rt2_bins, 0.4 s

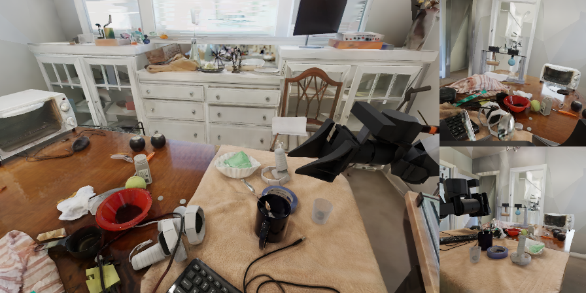R 439 108 208, 81 58 11, 56 -81 15, 53. Camera 380 542 489, 45 -73 -51, -85 -52 0

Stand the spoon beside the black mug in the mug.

1 128 128 128 128 128 128 74
